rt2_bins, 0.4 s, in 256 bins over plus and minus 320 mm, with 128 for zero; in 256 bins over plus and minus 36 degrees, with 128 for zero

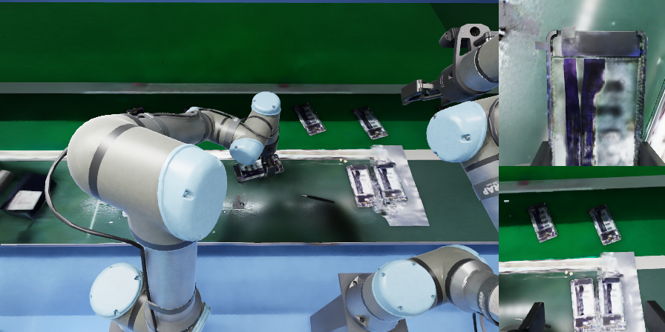R 375 -385 412, 47 -1 -88, -2 -100 0, 87. L 428 -27 45, 1 0 -100, 96 29 1, 76. Camera -138 32 928, 54 -1 -84, -1 -100 1

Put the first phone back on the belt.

0 128 128 128 128 128 128 0 166 138 125 128 129 225 154
